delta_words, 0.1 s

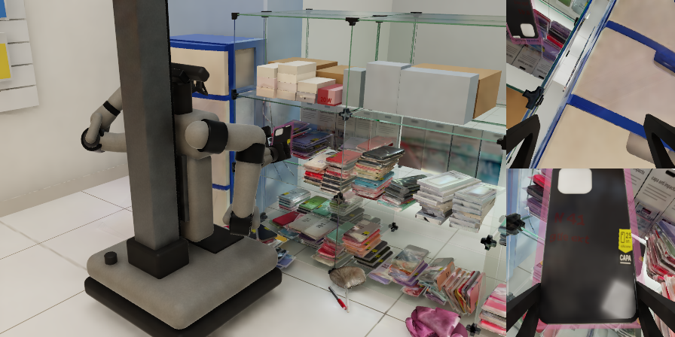R 106 617 1881, 40 20 89, 87 -38 -31, 77. L -218 394 1877, 49 64 59, -87 40 30, 90. Camera 1031, 0 34 94, 100 0 0

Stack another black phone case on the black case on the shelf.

R right 27 up 10 away 18 tipnear 1 cw 5 tipleft 5 close 23 L close 1
